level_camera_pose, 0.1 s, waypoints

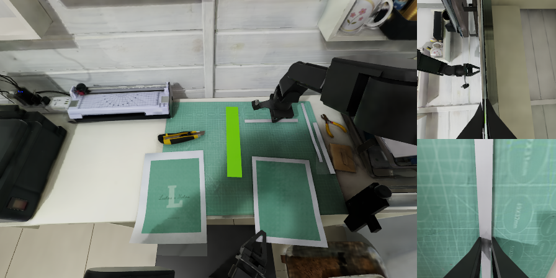R 256 599 423, 1 100 0, 0 0 100, 12. L 153 608 21, 55 4 84, -3 100 -4, 2. Base. Camera 614, 0 87 49, 100 1 0
R564650356501600500500500600012 L538652255555504584497600496002 B500500500

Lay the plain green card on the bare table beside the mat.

R564648354501600500500500600007 L537649255555504584498600496000
